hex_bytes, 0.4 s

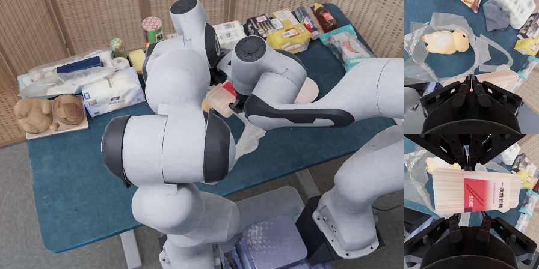R 134 987 713, 8 96 25, 67 -24 70, 50. L 51 983 786, 29 96 5, 67 -24 70, 1. Camera 1254, 0 86 52, 100 0 0

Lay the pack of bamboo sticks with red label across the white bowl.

662C548D47CF80081B6A36BEC6594E7CD808846FFC
